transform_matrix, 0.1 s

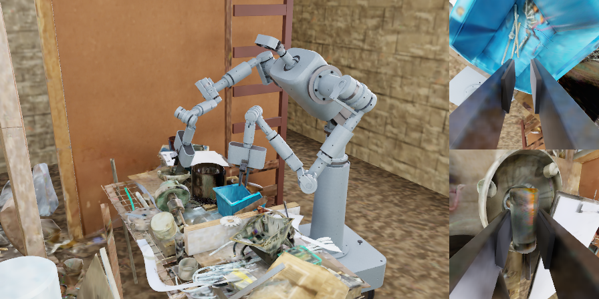R 580 -132 130, 14 -47 -87, 6 -87 48, 26. L 359 149 136, 7 -8 -99, 80 -59 10, 18. Camera 1001 1677 896, -32 -88 -34, -94 34 0
right matrix: 0.988 0.059 0.140 0.580 0.119 -0.874 -0.471 -0.132 0.095 0.482 -0.871 0.130; gripper: 0.026
left matrix: 0.591 0.804 0.066 0.359 0.806 -0.585 -0.084 0.149 -0.029 0.103 -0.994 0.136; gripper: 0.018

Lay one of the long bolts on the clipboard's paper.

right matrix: 0.990 0.051 0.131 0.585 0.109 -0.869 -0.483 -0.149 0.089 0.493 -0.866 0.103; gripper: 0.000
left matrix: 0.593 0.803 0.061 0.358 0.805 -0.588 -0.079 0.150 -0.028 0.096 -0.995 0.089; gripper: 0.017
